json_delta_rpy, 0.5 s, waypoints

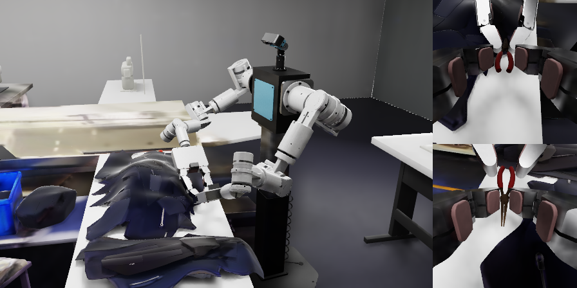R 485 227 67, 0 84 -54, 100 0 0, 21. L 483 269 91, 0 -86 -50, -100 -1 0, 30. Camera 943 1677 879, -32 -88 -34, -94 34 0

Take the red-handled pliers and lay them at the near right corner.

{"right": {"position": {"x": 1.0, "y": 1.8, "z": 3.6}, "rotation": {"roll": 0.2, "pitch": 0.2, "yaw": 0.1}, "grip": 0.19}, "left": {"position": {"x": 0.1, "y": 0.2, "z": 0.0}, "rotation": {"roll": 0.1, "pitch": 0.0, "yaw": 0.1}, "grip": 0.29}}
